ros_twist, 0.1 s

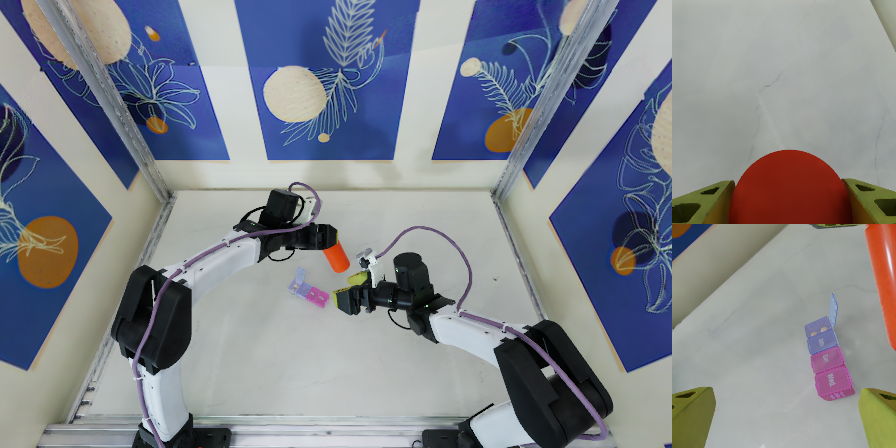R 309 -38 143, 34 87 -36, 73 -49 -48, 73. L 448 4 159, 42 -65 -63, -40 -76 52, 50. Camera -73 -30 860, 63 1 -78, 0 -100 -1

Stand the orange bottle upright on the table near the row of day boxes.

right_twist: {linear: {x: -0.015, y: -0.042, z: -0.055}, angular: {x: -0.49, y: -0.41, z: 0.15}}
right_gripper: {position: 0.073}
left_twist: {linear: {x: 0.015, y: -0.093, z: -0.038}, angular: {x: 0.45, y: -0.44, z: -0.16}}
left_gripper: {position: 0.039}
